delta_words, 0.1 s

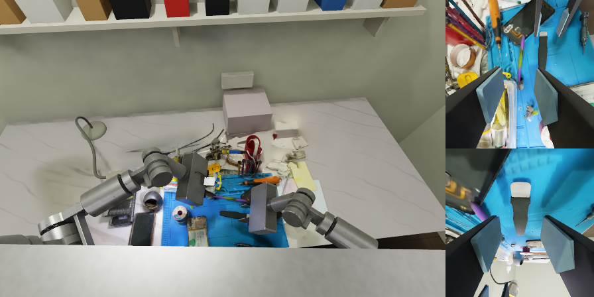R 84 782 246, -49 86 11, -14 5 -99, 46. L -36 705 310, 50 86 7, -9 13 -99, 35. Base. Camera 830, 1 82 57, 100 -1 0

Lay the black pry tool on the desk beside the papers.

R left 1 down 3 away 1 tipaway 0 close 1 L close 1
